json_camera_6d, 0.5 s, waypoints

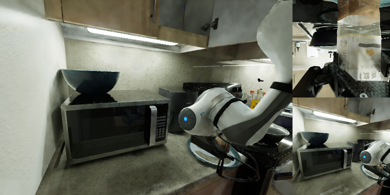R 387 157 575, 76 26 60, -56 -20 80, 65. Camera 413, 5 -98 -21
{"arm": {"position": [0.387, 0.157, 0.575], "rotation": [-0.327, 0.945, 0.011, -0.562, -0.204, 0.802], "gripper": 0.065}}

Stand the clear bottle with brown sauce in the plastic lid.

{"arm": {"position": [0.385, 0.175, 0.578], "rotation": [-0.323, 0.947, 0.006, -0.565, -0.197, 0.801], "gripper": 0.025}}
